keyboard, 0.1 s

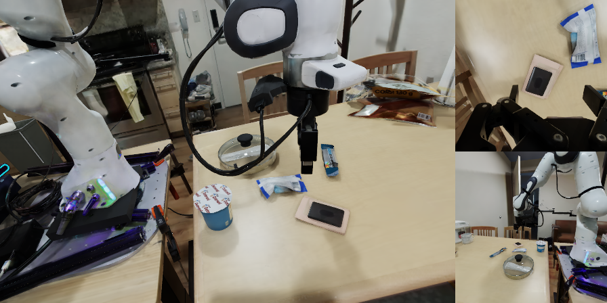R 114 314 399, -4 100 -7, 22 7 97, 88. Camera 475, -10 54 83, 98 17 0

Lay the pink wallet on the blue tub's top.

> d5 f11 s1 e2
